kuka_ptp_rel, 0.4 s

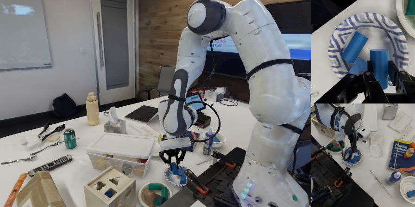R joints -3 36 1 -145 -14 167 49, 352 5 71, -23 -2 -97, 60 79 -16, 28. Camera -93 563 667, 69 -64 -35, -67 -74 4

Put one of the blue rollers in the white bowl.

PTP_REL {A1 -9.84, A2 -13.37, A3 -0.12, A4 0.00, A5 3.01, A6 -12.74, A7 -13.10}
GRIP(0.0)
